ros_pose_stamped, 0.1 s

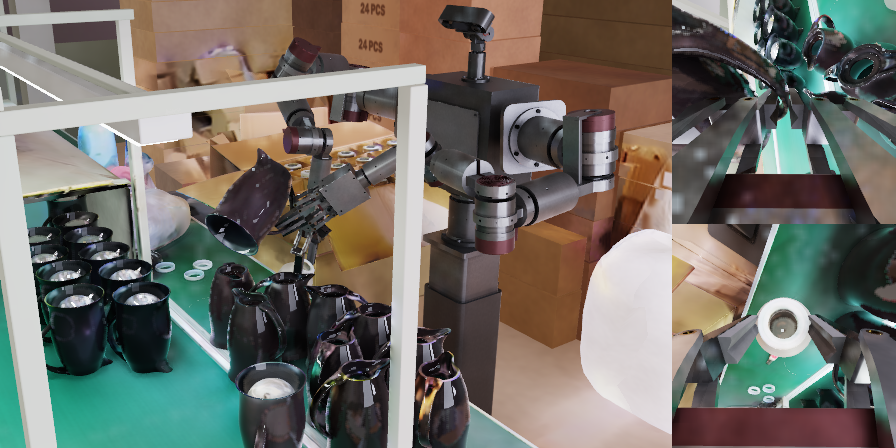R 354 -170 140, 9 -16 -98, 86 50 -1, 58. L 520 18 344, 66 -52 -55, -57 14 -81, 11. Camera 1329 1414 936, -53 -78 -34, -83 56 0
right_pose: {position: {x: 0.3539, y: -0.1704, z: 0.1402}, orientation: {x: 0.496, y: 0.864, z: -0.048, w: 0.077}}
right_gripper: {position: 0.0580}
left_pose: {position: {x: 0.5201, y: 0.0180, z: 0.3443}, orientation: {x: -0.478, y: 0.739, z: -0.450, w: 0.152}}
left_gripper: {position: 0.0109}

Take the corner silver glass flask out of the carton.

right_pose: {position: {x: 0.3396, y: -0.1490, z: 0.1201}, orientation: {x: 0.493, y: 0.865, z: -0.049, w: 0.077}}
right_gripper: {position: 0.0170}
left_pose: {position: {x: 0.5218, y: 0.0266, z: 0.3457}, orientation: {x: -0.458, y: 0.747, z: -0.450, w: 0.173}}
left_gripper: {position: 0.0000}
